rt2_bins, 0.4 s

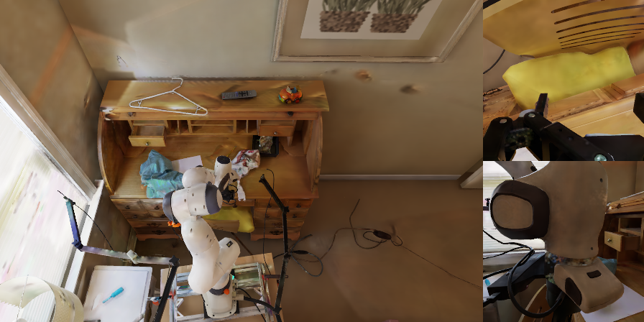R 446 -59 245, -12 9 -99, 43 90 3, 83. Camera -377 -51 1838, 56 -8 -83, -14 -99 1

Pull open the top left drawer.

0 129 128 128 128 128 127 0
